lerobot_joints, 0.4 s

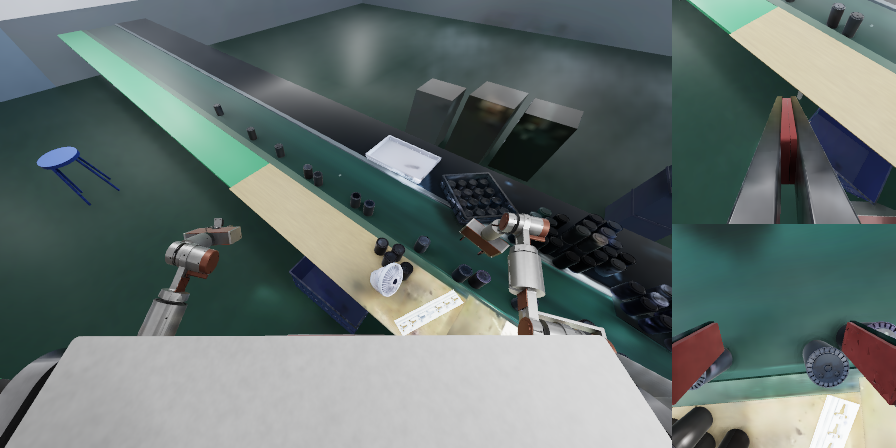R joints 121 -71 -77 -60 4 76 31, 551 -598 169, 27 -19 -94, -77 -64 -9, 84. L joints -84 -88 105 -114 12 62 -18, 556 421 294, 74 1 -68, 3 -100 2, 0. Torso joints 272. Base. Camera 62 2 1005, 59 0 -81, 0 -100 0
{"right_j1.pos": 121.0, "right_j2.pos": -71.0, "right_j3.pos": -77.2, "right_j4.pos": -60.2, "right_j5.pos": 4.1, "right_j6.pos": 76.2, "right_j7.pos": 31.3, "right_grip.pos": 99, "left_j1.pos": -84.0, "left_j2.pos": -88.3, "left_j3.pos": 104.6, "left_j4.pos": -114.2, "left_j5.pos": 12.5, "left_j6.pos": 62.2, "left_j7.pos": -18.2, "left_grip.pos": 0, "t1.pos": 272.1, "forward.pos": 0.0, "left.pos": 0.0, "turn_left.pos": 0.0}

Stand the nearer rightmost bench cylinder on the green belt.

{"right_j1.pos": 121.1, "right_j2.pos": -82.3, "right_j3.pos": -77.8, "right_j4.pos": -58.3, "right_j5.pos": -4.3, "right_j6.pos": 80.3, "right_j7.pos": 52.3, "right_grip.pos": 100, "left_j1.pos": -84.0, "left_j2.pos": -88.3, "left_j3.pos": 104.6, "left_j4.pos": -114.2, "left_j5.pos": 12.5, "left_j6.pos": 62.2, "left_j7.pos": -18.2, "left_grip.pos": 0, "t1.pos": 272.1, "forward.pos": 0.0, "left.pos": 0.0, "turn_left.pos": 0.0}
